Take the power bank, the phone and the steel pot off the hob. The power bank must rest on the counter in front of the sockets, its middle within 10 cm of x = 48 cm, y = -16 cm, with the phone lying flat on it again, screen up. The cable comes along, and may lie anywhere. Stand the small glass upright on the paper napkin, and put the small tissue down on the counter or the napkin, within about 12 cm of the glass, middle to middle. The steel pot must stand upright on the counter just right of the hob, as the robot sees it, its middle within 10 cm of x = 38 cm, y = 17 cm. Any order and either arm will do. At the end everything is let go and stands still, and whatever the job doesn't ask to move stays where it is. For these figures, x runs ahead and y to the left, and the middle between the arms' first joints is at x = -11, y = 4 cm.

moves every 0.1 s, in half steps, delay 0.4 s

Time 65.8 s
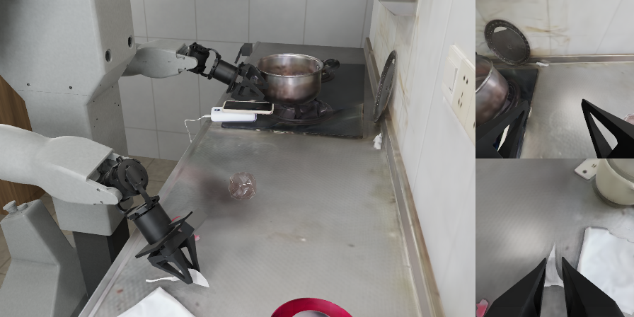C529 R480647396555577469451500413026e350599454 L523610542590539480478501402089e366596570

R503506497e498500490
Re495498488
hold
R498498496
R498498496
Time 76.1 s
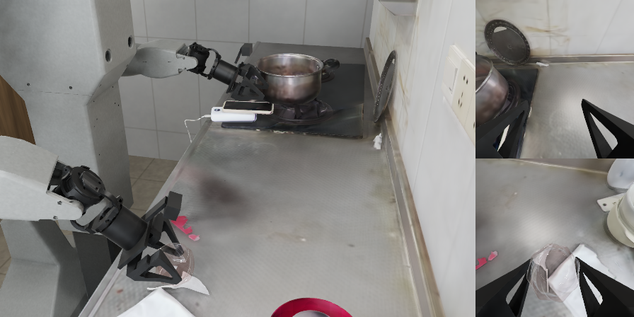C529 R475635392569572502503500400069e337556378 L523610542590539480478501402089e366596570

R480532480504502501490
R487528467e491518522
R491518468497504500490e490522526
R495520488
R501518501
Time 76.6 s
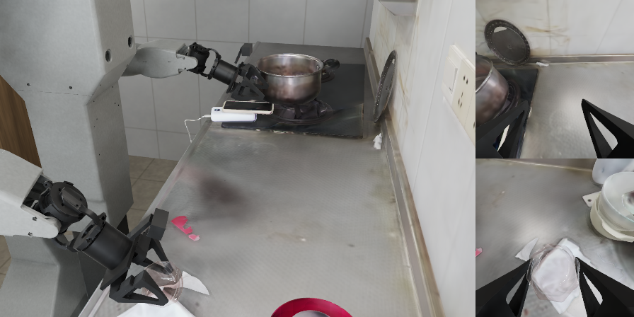C529 R471637381570571502500502400069e333555381 L523610542590539480478501402089e366596570

R504518501
R507512495e501522517
R507510495e501524520
R506512500
R503512503
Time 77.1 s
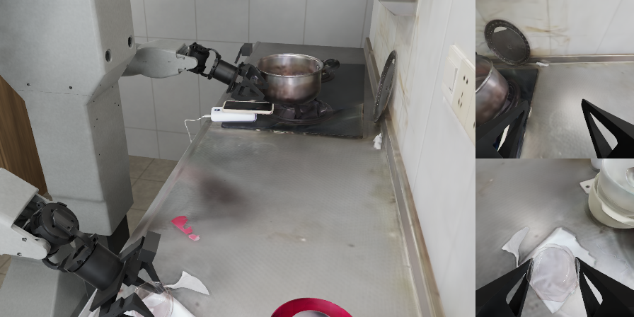C529 R468644376569573499498500400069e332558384 L523610542590539480478501402089e366596570

R504510501
R504504501
R506498500e501508508
R504496501e498508509
R503498503
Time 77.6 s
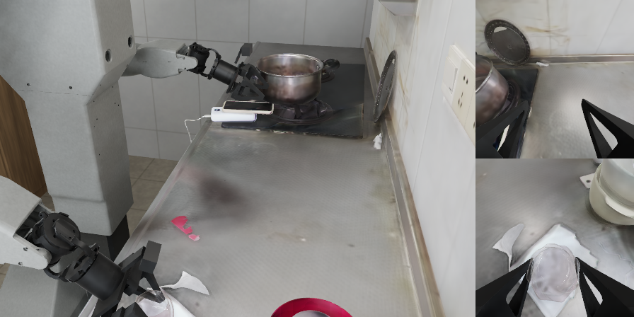C529 R468647375569572499498500400069e332561387 L523610542590539480478501402089e366596570

R503498503
R504498501
R504498501
hold
hold
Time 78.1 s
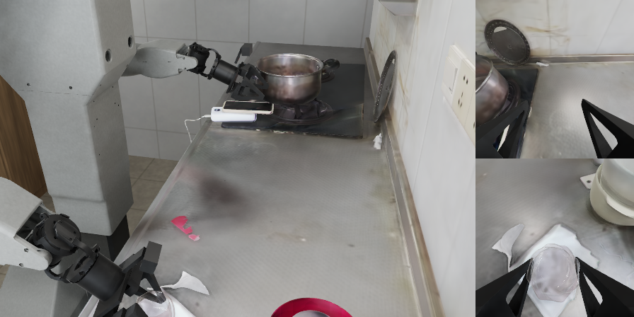C529 R468647376569572499498500400069e332562387 L523610542590539480478501402089e366596570

hold
R499500501501500499523 L483508519500498500500
R500500500500500500523 L465518539501496501500
R499500499500502500517 L436532569500492503500
L417544584500490506500
R492486501 L409548590500488506500
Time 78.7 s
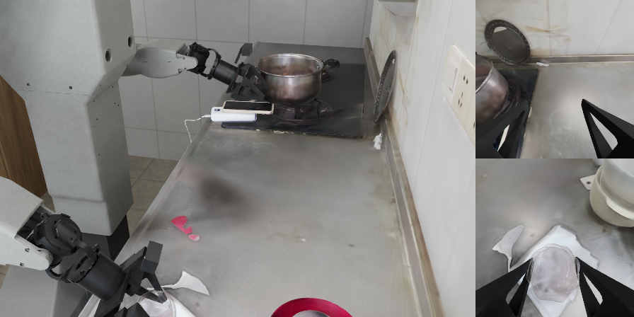C529 R469647376570572499498500400071e332563387 L522610543590538480478501402089e365595570

R483470501e477494517 L408548589500488506500
R475448502e462486522 L410546586499490507500e423438512
R464444508 L410546589500490506500e430438510
R461444514 L417542584500490506500
R465446512e458490538 L420546578500490506500
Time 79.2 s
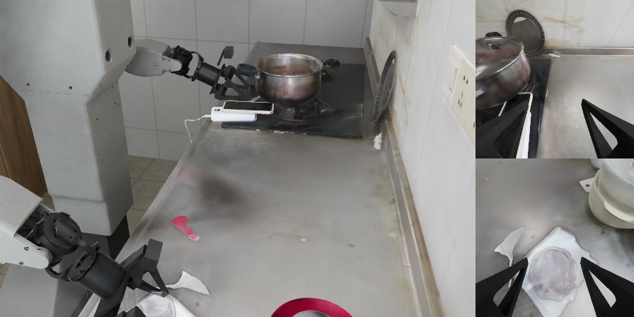C529 R469644375571571498498500400089e331562388 L508618561591539488486501401089e350586574

R473452506e465510549 L433538563499492504500
R478462507 L444530554500492503500
R484476509 L461522535500494503500
R488484508e490522539 L474516523e487492478
R494492500e495526536 L488506511e496498480
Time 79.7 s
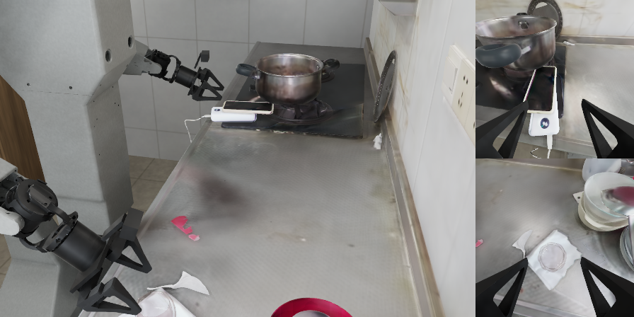C529 R463628374570571497497499400089e322558394 L487627583591542496495501400089e335573575

L495502506
R500500506
hold
hold
hold
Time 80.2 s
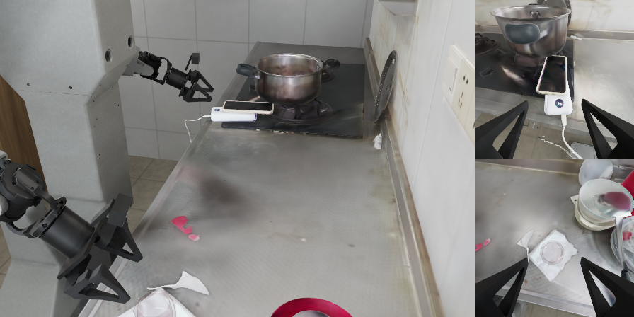C529 R460625375570571498497500400089e319562402 L481630589590544498498500400089e331570573

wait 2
L508528497500498497500
L515558492498496493500
L516558491498496496500
L521548489498498496500
L524534494501498493500
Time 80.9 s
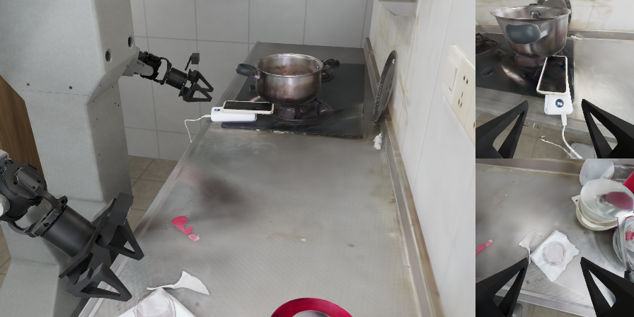C529 R460624376570571498497500400089e319562402 L482631589591542498498501400089e332571572

L521538497500498494500
L515530498
L518516495
L521508497e515512519
L520508499e515510522
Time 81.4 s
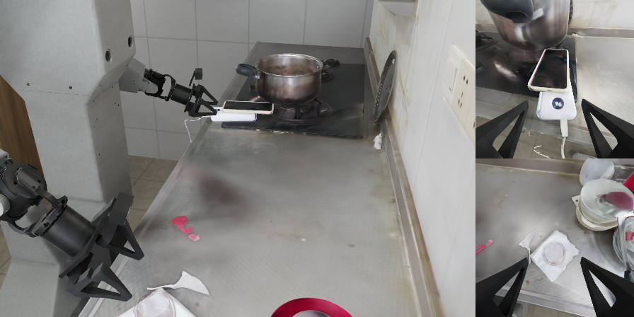C529 R460624376570571498497500400089e319562402 L486644588592538500500501400089e338577570

L518506497
L517506502
L517506502
L517506502
L511504502
